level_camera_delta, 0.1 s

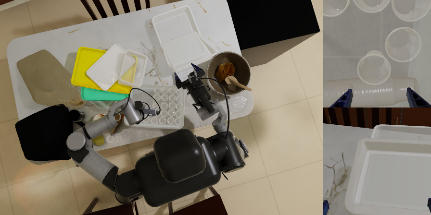R 121 1247 317, -45 29 84, 88 -2 48, 103. L -133 1319 70, 10 100 0, -3 0 -100, 59. Camera 1410, 0 100 8, 100 0 0

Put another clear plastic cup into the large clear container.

L500498500500500500501
